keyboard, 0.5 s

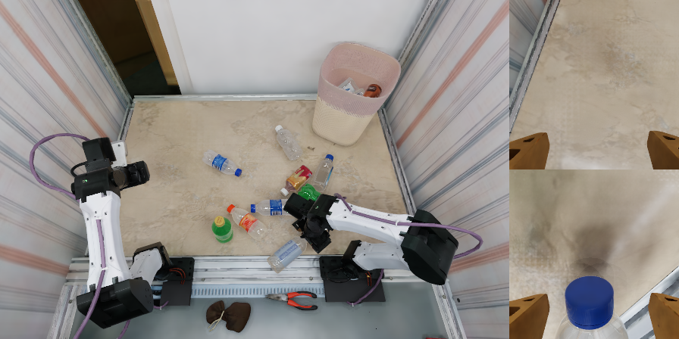R 174 921 261, 2 100 0, 62 -1 -79, 64. L -379 725 394, -17 83 53, 95 0 30, 63. Camera 962, -1 87 49, 100 1 0

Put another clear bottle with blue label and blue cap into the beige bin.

R> d4 f5 s3 k1 l1 x17
